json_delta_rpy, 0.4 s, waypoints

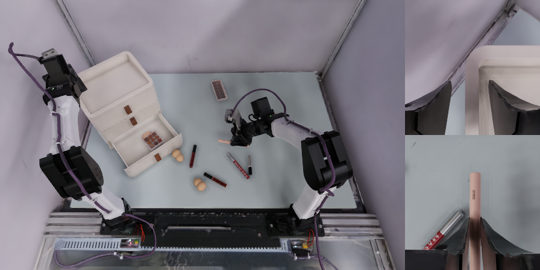R 320 -91 68, 11 76 -64, 97 -22 -10, 12. L 429 517 272, 68 53 -51, 62 -78 1, 45. Camera -175 7 949, 51 3 -86, 1 -100 -2

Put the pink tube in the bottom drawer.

{"right": {"position": {"x": 2.7, "y": 170.4, "z": 59.2}, "rotation": {"roll": 4.7, "pitch": 9.0, "yaw": -9.6}, "grip": 0.00}, "left": {"position": {"x": 0.0, "y": 0.0, "z": 0.1}, "rotation": {"roll": 0.0, "pitch": -0.1, "yaw": -0.1}, "grip": 0.52}}
